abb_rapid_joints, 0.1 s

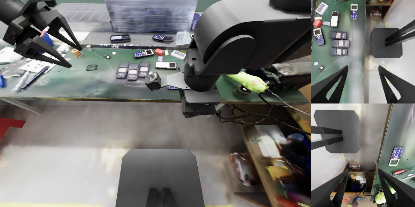R joints -92 28 92 -134 -91 -15 88, 359 -62 142, 1 0 -100, 100 2 1, 75. L joints 75 -64 -62 99 108 -55 -88, 476 258 212, 0 -47 -88, -100 1 0, 75. Torso joints 120. Base. Camera 219 24 382, 50 0 -87, 0 -100 -1
T_ROB_R: MoveAbsJ [-92.3,27.9,91.7,-134.3,-91.1,-15.2,87.9], vmax, fine, tool0;
T_ROB_R: g_MoveTo 75.0;
T_ROB_L: MoveAbsJ [75.2,-64.0,-62.4,98.7,107.9,-54.9,-88.3], vmax, fine, tool0;
T_ROB_L: g_MoveTo 74.7;
Set_torso [120.0];
Set_base [0.0,0.0,0.0];

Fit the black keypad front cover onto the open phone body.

T_ROB_R: g_MoveTo 76.0;
T_ROB_L: g_MoveTo 75.8;
Set_base [9.8,-1.1,0.0];
